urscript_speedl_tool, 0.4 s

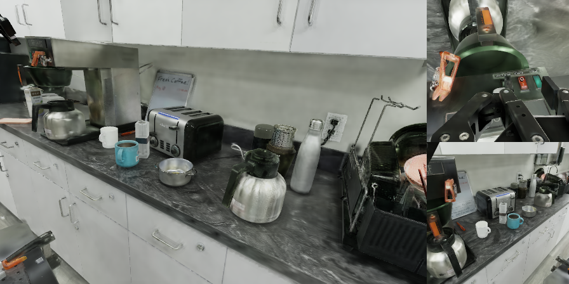R -775 -18 891, 11 84 52, -87 -17 46, 39. Camera 396, 3 34 94, 100 -9 0

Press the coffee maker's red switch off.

speedl(in_tool([-0.001, -0.002, -0.001, -0.01, -0.01, -0.01]), a=5)
rq_move(144)
